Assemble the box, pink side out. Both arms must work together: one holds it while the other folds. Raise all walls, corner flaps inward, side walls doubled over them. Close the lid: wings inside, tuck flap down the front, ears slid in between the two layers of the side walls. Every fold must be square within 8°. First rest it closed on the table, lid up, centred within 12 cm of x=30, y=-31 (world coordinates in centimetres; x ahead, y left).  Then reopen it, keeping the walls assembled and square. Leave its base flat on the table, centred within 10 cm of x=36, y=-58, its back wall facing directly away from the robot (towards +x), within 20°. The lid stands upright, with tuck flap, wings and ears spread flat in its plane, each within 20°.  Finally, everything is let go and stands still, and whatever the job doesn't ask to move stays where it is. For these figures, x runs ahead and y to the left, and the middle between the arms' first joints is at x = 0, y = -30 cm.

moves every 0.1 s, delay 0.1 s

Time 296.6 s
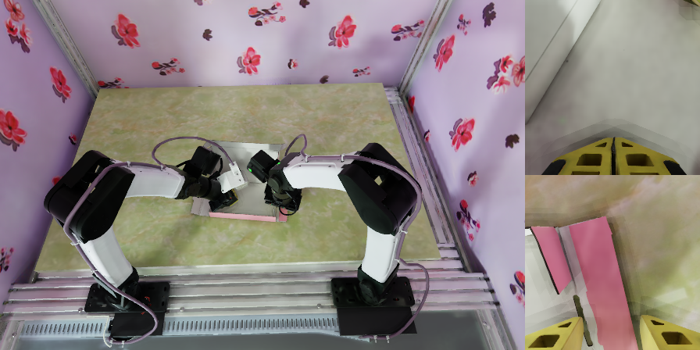C557 R513712361509597524595499469035 L479709365555581521537500407000

R502506497499502498490 L494508494497500503500
R503506497498501498490 L493508494497500503500
R503506497498501498495 L493508494497500503500
R503506497 L493508495497499503500
R502505497 L493508495497499503500
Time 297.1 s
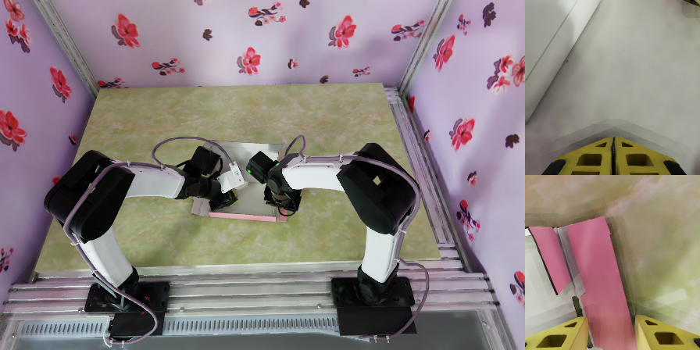C557 R513712361510596525595499468028 L479709365555581521537500407000

R502506497 L493508494497500503500
R502505498498501499493 L493508494497500503500
R502505498498501499493 L493508494497500503500
R501505498498501499493 L493508495497499503500
R501505498 L493508495497499504500
R501505498498501499504 L493508495497499504500
R501505498498501500490 L493508494497500503500
R502505498 L494508494497500503500
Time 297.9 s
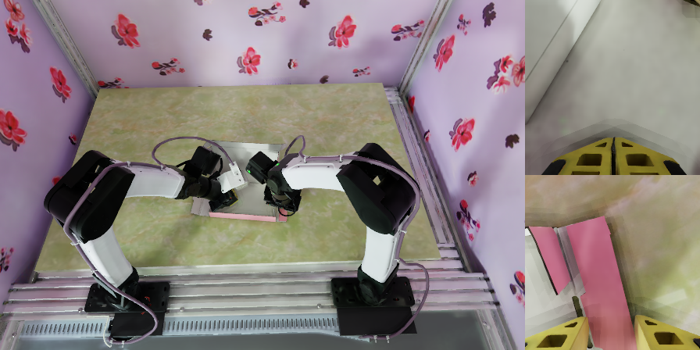C557 R513712361510596525595498468028 L479709365555581521537500407000

R501505498 L494508494497500503500
R502505498 L494508494497500503500
R502505497 L494508494497500503500
R502505497 L494508494497500503500
R502505497 L493508494497500503500
R502506497 L494508494497500503500
R502506497 L493508494497499503500
R502506497 L493508495497499503500
R502506497 L493508494497500503500
R503506497 L494508494497500503500
R502506497 L494508494497500503500
R503506497 L493508495497499503500
R502506497 L493508495497500503500
R502506497 L493508495497500503500
R502505496 L493508494497500503500
R502506497 L493508495497499504500
R502506497 L493508495497499504500
R502506497 L493508495497499503500
R502505497 L494508494497500503500
R502505497 L494508494497500503500
R501503498498501500504 L494507494497500503500
R501502499 L494508494497500503500
R500501500498501503500 L494508494497500503500
R500500500499501506500 L494508494497500503500
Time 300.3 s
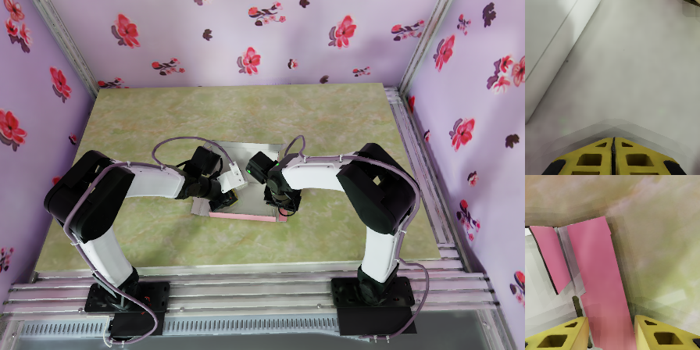C557 R513712361510596525595498468028 L479709365555581521537500407000

R499499499499501509500 L494508494497500503500
R499499498499501513500 L494508494497500503500
R499498498499501516500 L493508494497499503500
R499497498499501517500 L493508495497499503500
R499497498499500517500 L493508494497500503500
R499497498499500518500 L494508494497500503500
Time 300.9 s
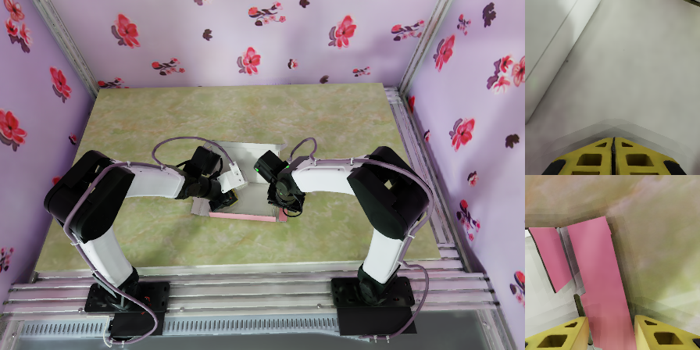C557 R513711361499596527594510468028 L479709365555581521537500407000

R498497498499500518500 L494508494497500503500
R498496498499500518500 L493508494497499503500
R498496497499500517500 L493508494497500503500
R498496498499500517500 L493508494497500503500
R498495498499501518500 L494508494497500503500
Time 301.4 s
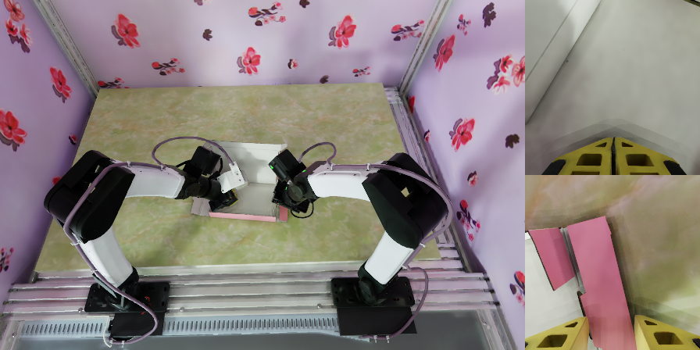C557 R513711361482594528591526469028 L479709365555581521537500407000

R498495498499501518500 L493508495497499503500
R498495497499501518500 L493508495497499503500
R497494498499501518500 L493508494497500503500
R497494498499501518500 L493508494497500503500
R497494498499501517500 L493508494497500503500
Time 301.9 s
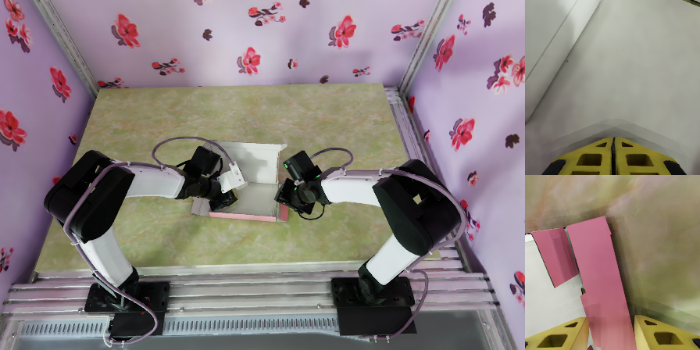C557 R513710361467590528586542469028 L479709365555581521537500407000

R497494498499501515500 L493508494497499504500
R497494498499501513500 L493508494497499504500
R497495498499501510500 L493508494497499503500
R497495498499501508500 L494508494497500503500
R497495498499501507500 L494508494497500503500
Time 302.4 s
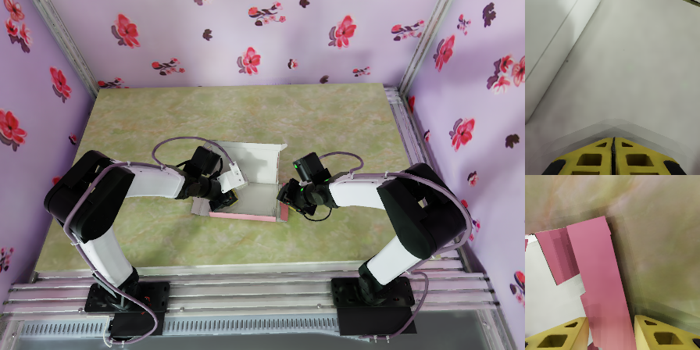C557 R513710361458586529581550470028 L479709365555581521537500407000

R497495498499501506500 L494508494497500503500
R497495498499501506500 L494508494497500503500
R497495498499501506500 L494508494497500503500
R497495498499501506500 L493508494497500503500
R497495498499501506500 L493508494497500503500
R497495498499501506500 L493508494497500503500
R497495498499501505500 L493508494497500503500
R497495498499501505500 L493508494497499504500
R497495498499501505500 L493508494497499504500
R497495498499501505500 L493508494497500503500
R498495498499501505500 L494508494497500503500
R498494499499501505500 L494508494497500503500
R498491499499501505500 L493508494497500503500
R498489500498501505500 L493508494497500503500
R497486500499501505500 L493508494497500503500
R495484500499501505500 L493508494497500503500
R494481500499501505500 L493508494497499504500
R492479501499501505500 L493508494497499504500
R489477501499501506500 L493508494497500503500
R488476502499502506500 L494508494497500503500
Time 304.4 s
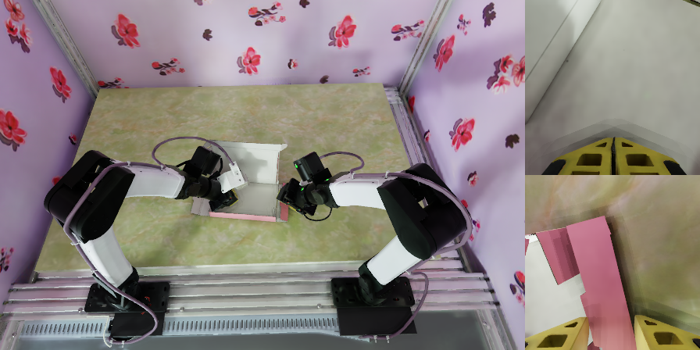C557 R513710360457586528581550469028 L479709365555581521537500407000

R486475503500502506500 L494508494497500503500
R484474504500502507500 L493508494497500503500
R481474504500502508500 L493508494497500503500
R479473505501502508500 L493508494497500503500
R478474505501502509500 L493508494497499504500
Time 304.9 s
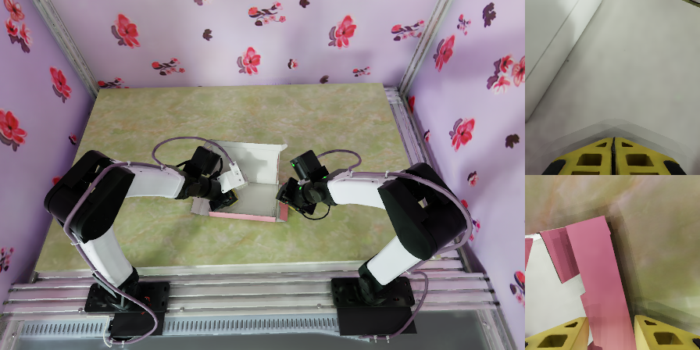C557 R513709360461588527582546466024 L479709366555581522537500407000

R476473506502500510500 L493508494497499504500
R475473506503497511514 L493508494497500503500
R476474506504496511500 L493508494497500503500
R477475506504495511493 L494508494497500503500
R481477506504496510486 L493508494497500503500
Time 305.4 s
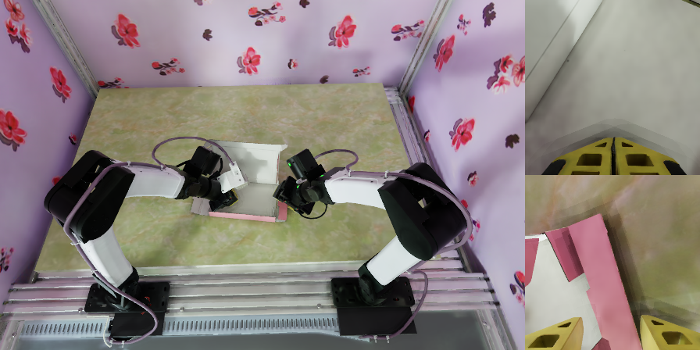C557 R512708360463589527581545463030 L479709366555581522537500407000

R479476507504496510492 L493508494497500503500
R477475508505495512500 L493508494497500503500
R477476508505495511500 L493508494497500504500
R479478507506496511500 L493508494497499504500
R491487504504498505500 L493508494497500503500
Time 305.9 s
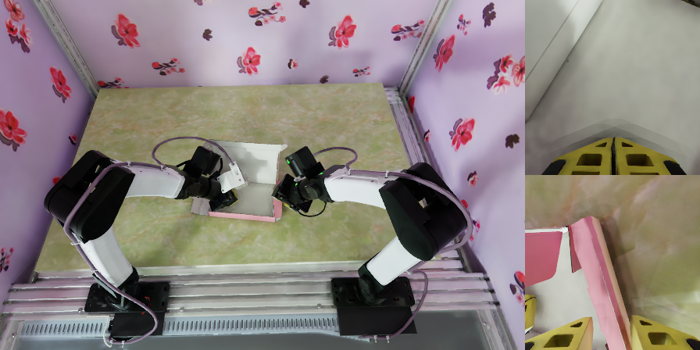C557 R506703361454584528578553467022 L479709366555581522537500407000

R503498500 L494508493496500503500
R507505499 L494508493496500503500
R510508497498502496500 L493508494497500503500
R510509497498502496500 L493508494497499504500
R509509497498502496500 L493508494497499504500
R508509496498502496500 L493508494497500503500
R508509496498501496500 L494508493496500503500
R508508496498501496500 L494508493496500503500
R507507496498501497500 L493508494497500503500
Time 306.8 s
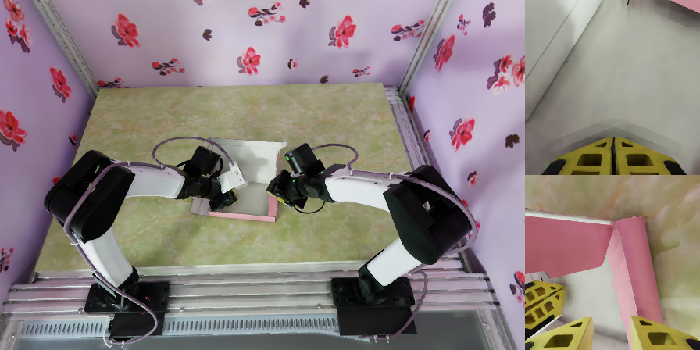C557 R505701362451582529576557469022 L479709366555581522537500407000

R505506497498501497500 L493508494497499504500
R504504498 L493508494497499504500
R502502499 L493508494497500504500
L494508493496500503500
L494508493496500503500
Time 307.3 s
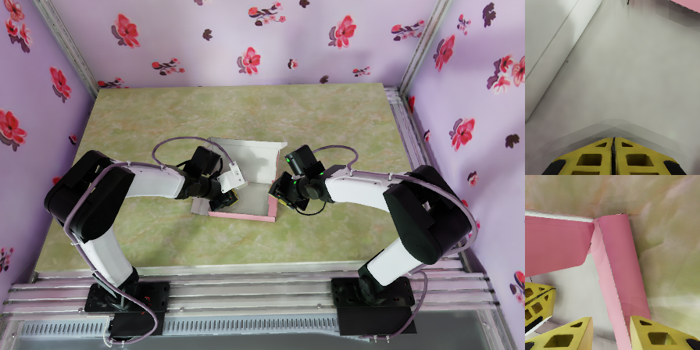C557 R506702361453584528578554468022 L479709366555581522537500407000

L494508493497500503500
L493508494497500504500
R500498500 L493508494497499504500
R500497499 L493508494497500503500
R501492498500500501509 L494508493496500503500
R502488496501500501509 L494508493496500503500
R501485496502499499510 L493508494497500503500
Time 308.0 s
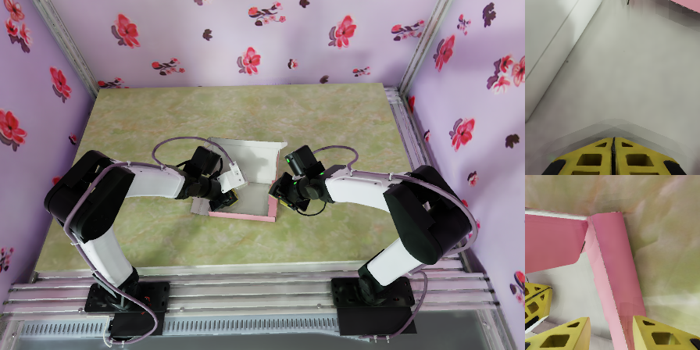C557 R507702360454584527578553467028 L479709366555581522537500407000

R501485496503499496506 L493508494497500504500
R500490496504498490505 L493508494497499504500
R497492498506497485500 L493508494497500504500
R494491501509495481500 L494508494496500503500
R496493503510495478500 L494508493496500503500
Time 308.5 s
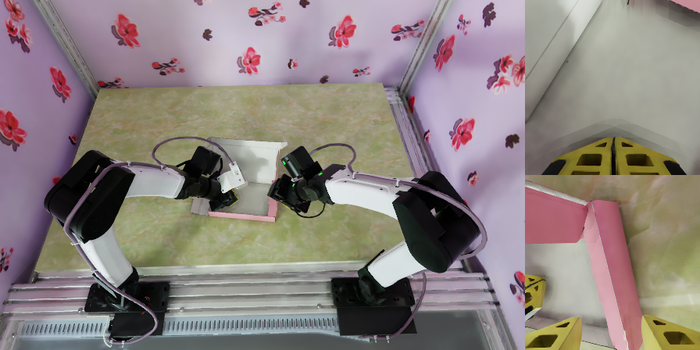C557 R507699357463588530585545471037 L479709366555581522537500407000

R499498503509496475500 L493508493497500503500
R503504503508496473500 L493508494497500504500
R505507502508496472500 L493508494497500504500
R505506502509496472500 L493508494497500503500
R504504502509496472505 L493508493496500503500
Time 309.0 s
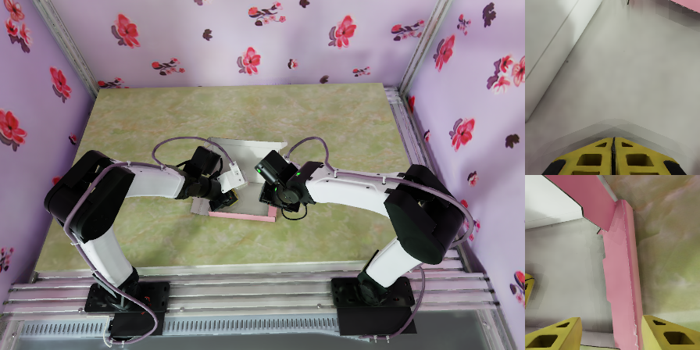C557 R505699357483591537595525480037 L479709366555581522537500407000

R504503503509496472505 L494508493496500503500
R506502504508497475500 L493508494497500503500
R507503504507498478500 L493508494497499504500
R508507504505499484500 L493508494497499504500
R507511505503500489500 L493508494497500504500
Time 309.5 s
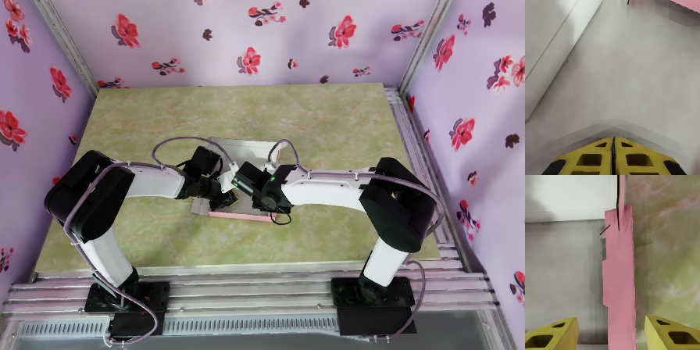C557 R504700357505589546599501487041 L479709366555581522537500407000

R505516506502500492500 L493508493496500503500
R503520506502500494500 L493508493496500503500
R503522505501500495500 L493508493497500503500
R502522506502500496500 L493508494497500504500
R501517505502499497500 L493508494497500504500
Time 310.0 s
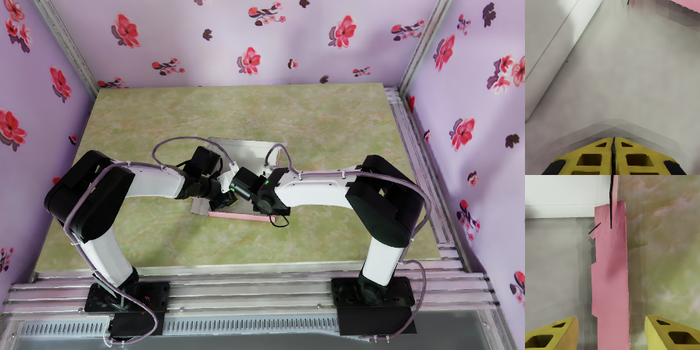C557 R505705357509589546599496487041 L479709366555581522537500407000

R501514505502499497500 L493508494497500503500
R501510504502499497500 L493508493496500503500
R501509504501499497500 L494508494497500503500
R502509503501499496500 L493508494497500504500
R503509503501499496500 L493508494497499504500
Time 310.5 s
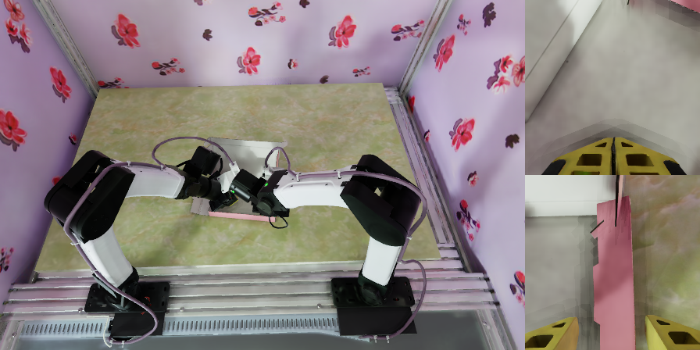C557 R504707357509588546599497487041 L479709366555581522537500407000

R503507502501499496500 L493508494497500503500
R502503501 L493508493496500503500
L494508493496500503500
L493508494497500503500
L493508494497499504500
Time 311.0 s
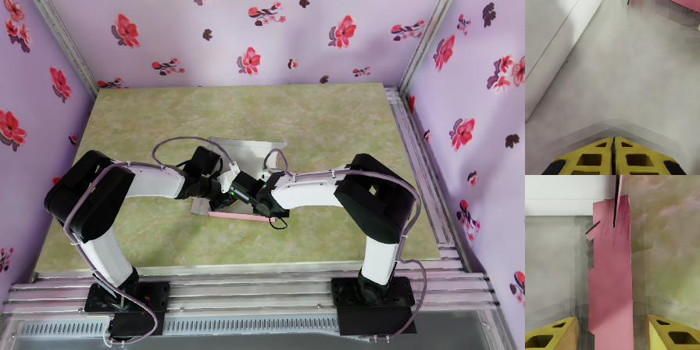C557 R505708358511587547599494488041 L479709366555581522537500407000

L493508494497499504500
L493508494497500504500
L493508493496500503500
L493508493496500503500
R501501500 L493508493497500503500
R503501500 L493508494497500504500
R505501499 L493508494497499504500
R507501498 L493508494497500503500
R507499499 L494508493496500503500
R507497501 L494508494497500503500
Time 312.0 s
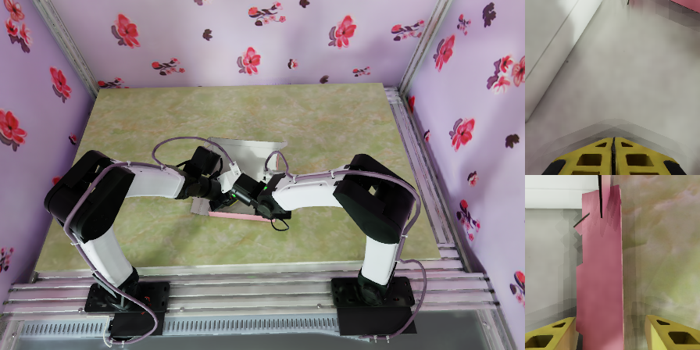C557 R507710357513588546599492488041 L479709366555581522537500407000

R506494503501500503500 L493508494497500503500
R505492503501500504500 L493508494497500504500
R504491502501500504500 L493508494497500504500
R503491501501500503500 L493508494497500504500
R501491500 L494507493496500503500
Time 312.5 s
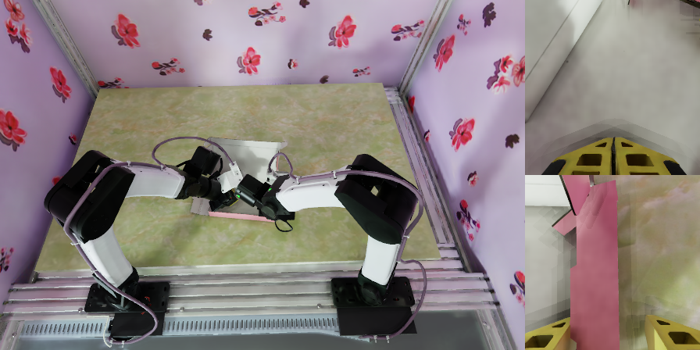C557 R509711357513587547599491488041 L479709366555581522537500407000

R501491500 L494507494497500503500
R501491500 L493508493497500503500
R501491500 L493508494497500503500
R500492501 L493508494497500503500
R498493501 L493508494497500503500
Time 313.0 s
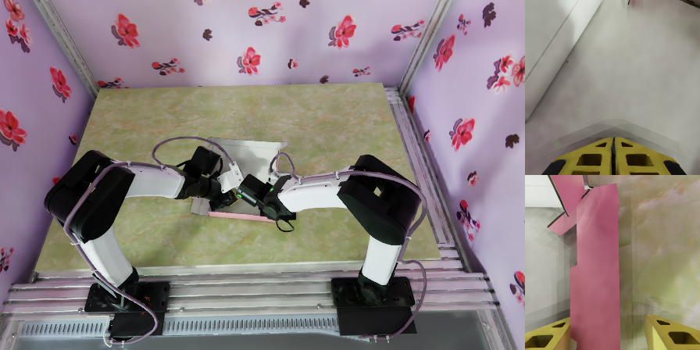C557 R510710358512587548599493488041 L479709366555581522537500407000

R499497500 L493508494497500504500
R499499499 L493508494497499504500
L493508494497499504500
L494508493496500503500
R498500499 L493508493496500503500
R498500499 L494508493497500503500
R498500500 L493508494497500503500
L493508494497499504500
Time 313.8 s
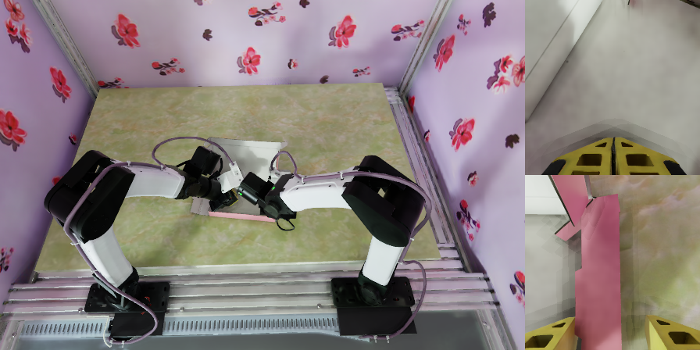C557 R510709358511587548599494488041 L479709366555581522537500407000

L493508494497500504500
L493508494497500503500
R499498501 L494508493496500503500
R498497501 L493508493496500503500
R497496503500501501505 L493508494497500503500
R497494505500502501505 L493508494497499504500
R497494506501506503511 L493508494497499504500
R498495507501509505508 L493508494497500504500
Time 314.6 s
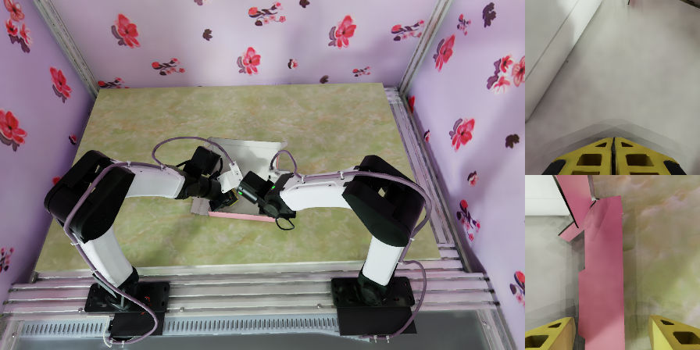C557 R509709358510587548599495488048 L479709366555581522537500407000

R501498506502514508515 L493508494496500503500
R503500506502518510511 L493508493496500503500
R501500509502519510513 L494508494497500503500
R500501511502518510507 L493508494497499504500
R498503516502514508505 L493508494497499504500
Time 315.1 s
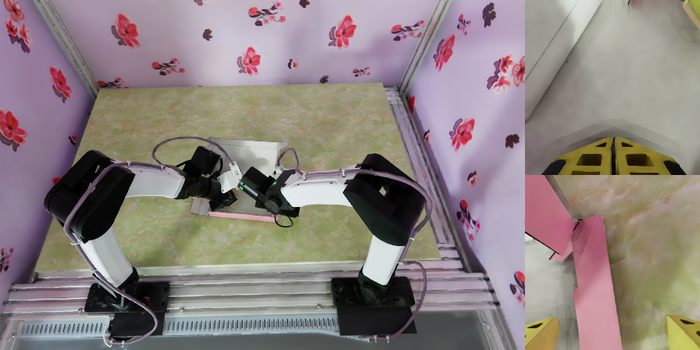C557 R510708361511587547596504471071 L479709366555581522537500407000

R495505521502510506500 L493508494497500503500
R494507523501506504500 L493508493496500503500
R493511523500504502500 L494508493496500503500
R495512517 L493508494497500503500
R496512513 L493508494497499504500
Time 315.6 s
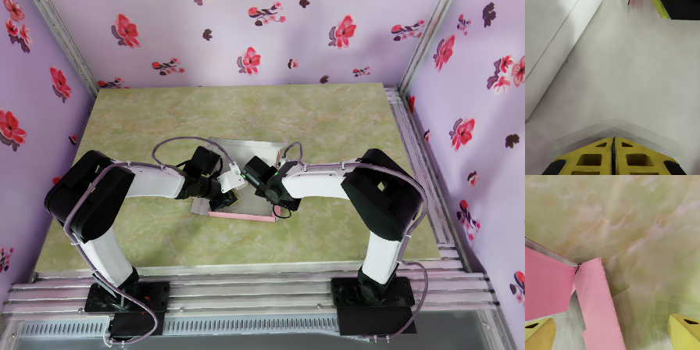C557 R510707367511587548592509462072 L479709366555581522537500407000

R499510506 L493508494497499504500
R501510503 L493508494497500504500
R504510500 L494508493496500503500
R507510497 L494508494496500503500
R510510493 L493508494497500503500
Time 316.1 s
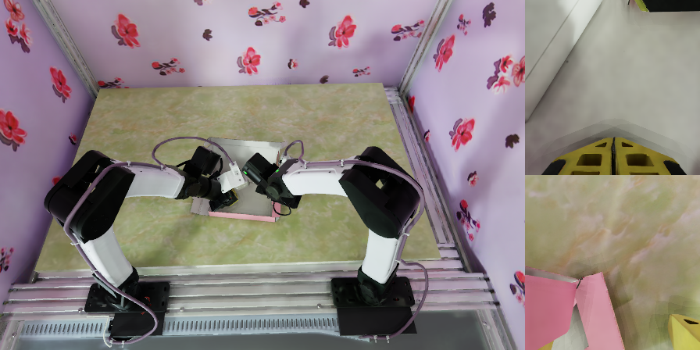C557 R510708369510587547592510462072 L479709366555581522537500407000

R513508492 L493508494497500503500
R514506492 L493508494497499504500
R513506493 L493508494497499504500
R509505496 L493508494497500503500
R506505498 L493508493496500503500
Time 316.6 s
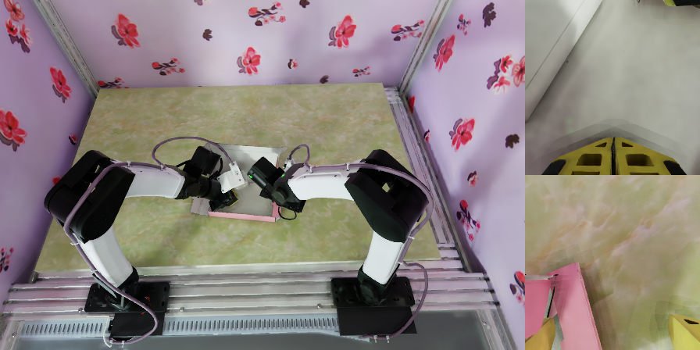C557 R514709366510588547592510462072 L479709366555581522537500407000

R503503500 L494508493496500503500
R503502500 L493508494497500503500
R503502500 L493508494497499504500
R503502500 L493508494497499504500
R502501501 L493508494497500504500
